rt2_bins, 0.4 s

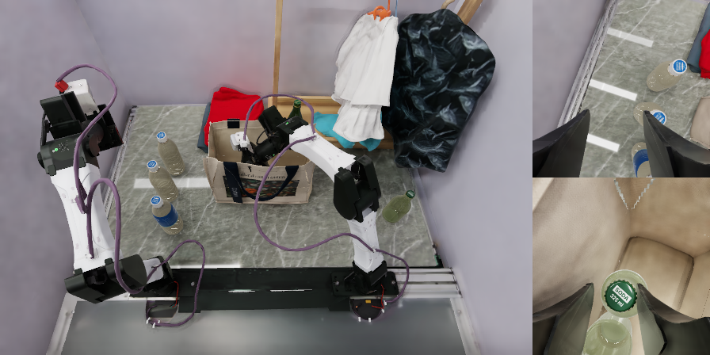R 312 66 154, -31 80 -51, 94 34 -4, 47. L 303 419 352, 77 28 -58, 34 -94 0, 56. Camera -176 10 961, 51 -1 -86, -1 -100 1

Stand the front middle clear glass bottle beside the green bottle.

0 128 128 127 129 127 129 136 128 128 128 128 128 128 91
